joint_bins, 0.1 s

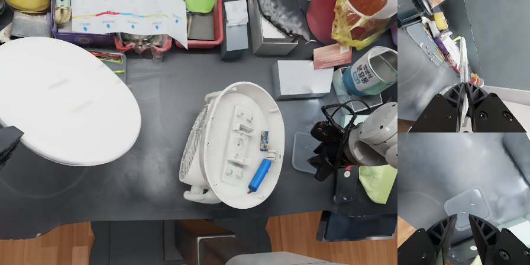R joints 11 -45 -67 -123 102 29 -27, 221 -218 46, 0 0 -100, 77 -63 0, 24. L joints 168 -66 -157 -130 -141 56 6, 225 347 317, 76 -48 -44, 31 -33 89, 8. Camera 152 196 712, 19 -18 -97, -3 -98 18

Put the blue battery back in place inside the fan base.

136 132 131 119 149 129 115 72 128 128 128 128 128 128 128 0
